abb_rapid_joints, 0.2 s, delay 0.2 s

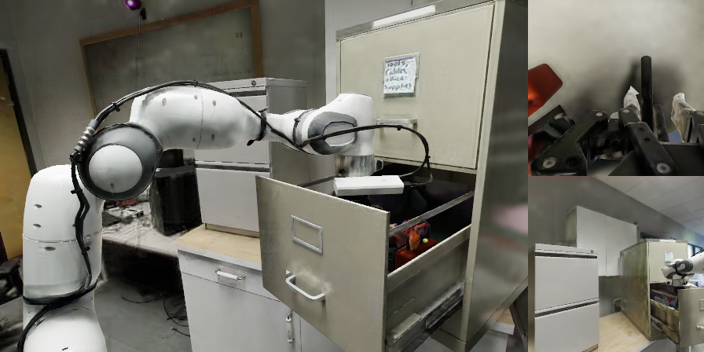R joints -18 11 -18 -90 1 98 -67, 498 -349 255, -5 1 -100, -52 85 3, 39. Camera -171 -562 602, 80 54 -24, 55 -83 -6
MoveAbsJ [-18.1,10.7,-17.9,-89.7,1.0,98.3,-67.3], vmax, fine, tool0;
g_MoveTo 39.3;

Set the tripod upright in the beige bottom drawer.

MoveAbsJ [-17.6,9.6,-17.9,-90.8,1.6,98.5,-68.6], vmax, fine, tool0;
g_MoveTo 39.9;
